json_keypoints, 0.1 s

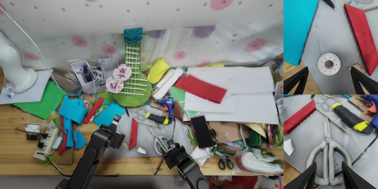R 483 -213 38, 61 41 -68, 55 -83 -1, 46. L 537 41 50, 28 -14 -95, -44 -90 0, 77. Camera 384 -88 836, 43 -1 -90, 0 -100 1
{"right": {"points": [409.5, -261.9, 119.1, 464.3, -185.0, 38.0, 500.8, -240.2, 37.4]}, "left": {"points": [504.1, 57.6, 163.9, 515.9, -2.6, 49.9, 558.9, 84.4, 49.7]}}

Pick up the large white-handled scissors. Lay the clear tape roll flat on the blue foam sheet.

{"right": {"points": [413.1, -258.7, 120.3, 467.8, -181.8, 38.9, 505.0, -237.6, 38.8]}, "left": {"points": [505.7, 59.4, 162.6, 517.7, -0.2, 48.2, 560.3, 87.8, 48.6]}}
